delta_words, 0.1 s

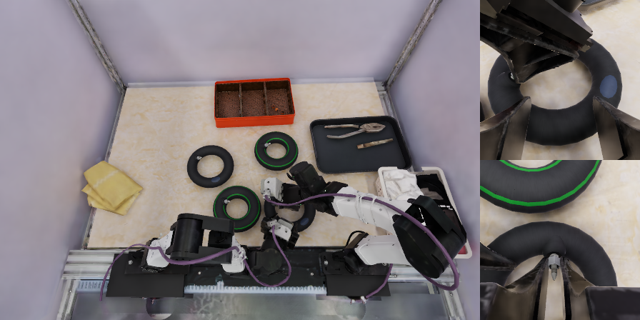R 91 926 348, -68 71 17, 9 -15 98, 12. L 113 925 284, 48 10 87, 88 -2 -48, 65. Camera 979, -3 88 48, 100 4 0

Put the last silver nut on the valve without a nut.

R left 1 down 2 away 5 tipnear 22 cw 21 tipleft 5 close 12 L left 13 down 27 near 2 cw 1 tipleft 6 close 1
